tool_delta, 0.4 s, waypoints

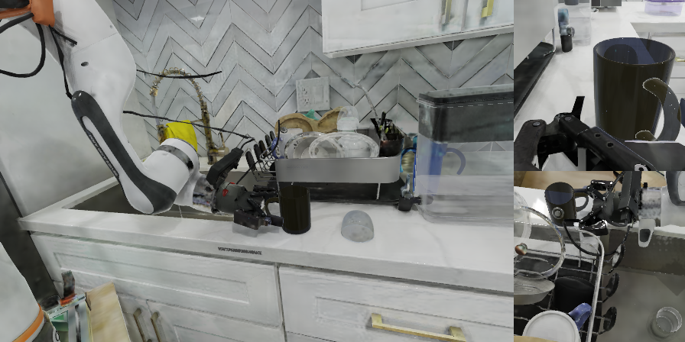R 38 282 504, 93 19 -30, -31 2 -95, 87. Camera 566, -4 33 94, 99 12 0

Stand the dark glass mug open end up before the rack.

R516499444499501500499
